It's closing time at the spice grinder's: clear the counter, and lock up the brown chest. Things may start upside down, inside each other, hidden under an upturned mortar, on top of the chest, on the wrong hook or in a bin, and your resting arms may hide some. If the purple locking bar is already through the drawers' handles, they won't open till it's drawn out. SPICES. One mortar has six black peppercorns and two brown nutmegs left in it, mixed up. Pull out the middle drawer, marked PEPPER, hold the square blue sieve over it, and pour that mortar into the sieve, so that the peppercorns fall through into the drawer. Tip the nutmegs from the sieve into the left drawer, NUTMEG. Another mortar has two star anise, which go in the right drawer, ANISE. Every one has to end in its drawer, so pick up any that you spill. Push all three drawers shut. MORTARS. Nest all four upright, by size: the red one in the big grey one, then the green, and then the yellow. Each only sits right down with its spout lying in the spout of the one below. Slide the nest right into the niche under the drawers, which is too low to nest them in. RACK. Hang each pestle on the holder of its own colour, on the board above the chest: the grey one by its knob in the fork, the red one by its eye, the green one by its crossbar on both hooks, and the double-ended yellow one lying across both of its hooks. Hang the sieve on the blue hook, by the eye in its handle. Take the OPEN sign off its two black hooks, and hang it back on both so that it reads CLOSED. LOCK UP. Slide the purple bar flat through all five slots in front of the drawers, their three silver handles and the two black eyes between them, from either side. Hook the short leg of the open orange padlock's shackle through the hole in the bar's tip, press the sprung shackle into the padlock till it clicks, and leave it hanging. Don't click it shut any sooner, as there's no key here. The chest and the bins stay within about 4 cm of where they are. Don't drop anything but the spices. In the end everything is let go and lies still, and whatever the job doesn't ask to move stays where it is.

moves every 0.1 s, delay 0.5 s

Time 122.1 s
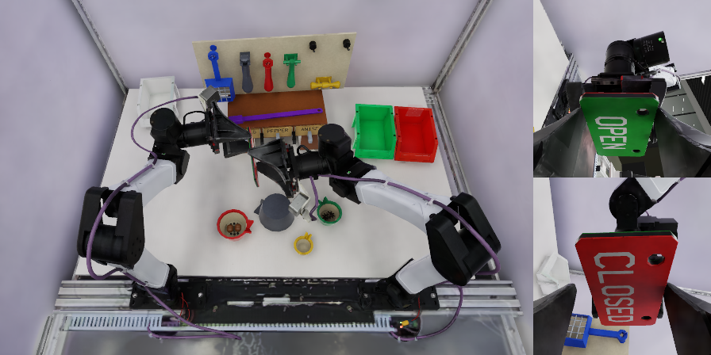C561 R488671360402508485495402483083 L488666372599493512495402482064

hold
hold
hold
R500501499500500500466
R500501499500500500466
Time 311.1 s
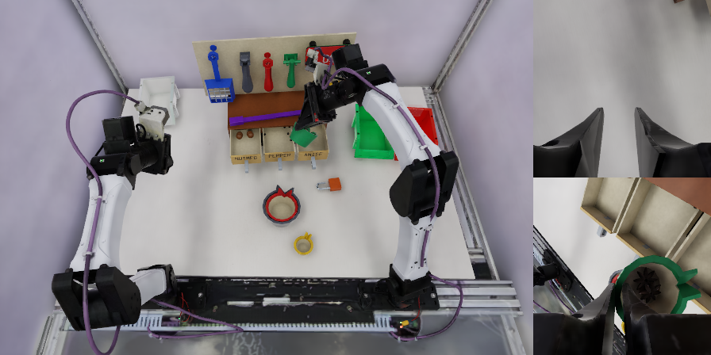C561 R516681392428566519567560543008 L430691375520571568596498474028

R502501501496502504493
R504503503492504508493
R505504506489506512493
R504504507487507515493
R504501509487508517493
R502499508486507518493
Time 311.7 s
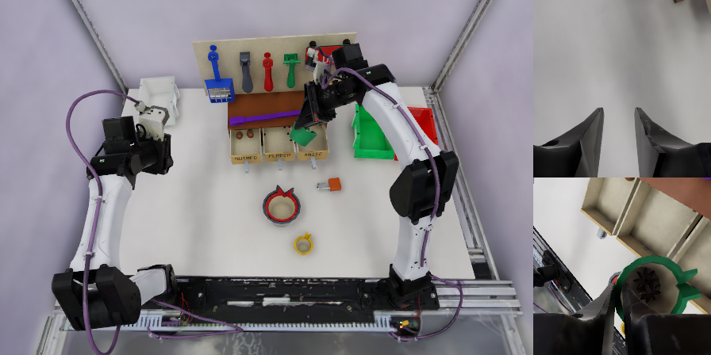C561 R516681392428566520567560544008 L430691375520571568596498474028

R500495506488506518493
R500491505490506518493
R501491505490506517493
R502489504491506517493
R503486505492505517493
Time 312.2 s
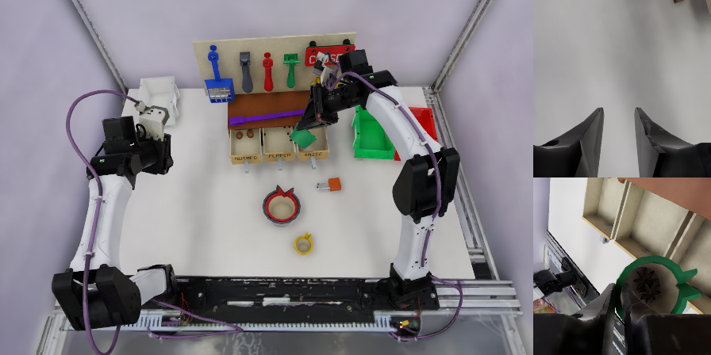C561 R518685395423561518564571529008 L430691375520571568596498474028

R504486504493505517493
R504486504492505517493
R504487504492505517493
R504487504493505518493
R505487504494505518493
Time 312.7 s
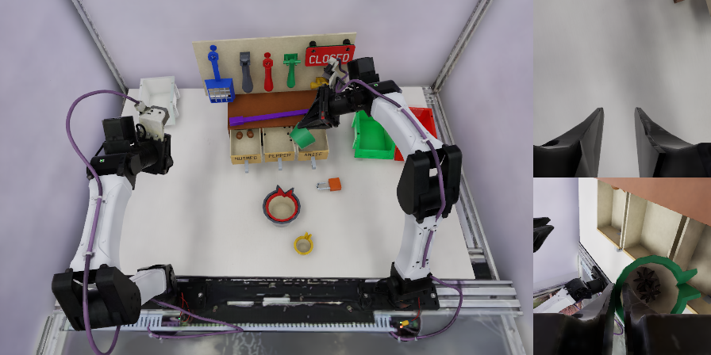C561 R519687398417552519555582514008 L430691375520571568596498474028

R506487504494505518493
R507486505495505518493
R507485505496505517493
R507486504496505517493
R507486504496505517493
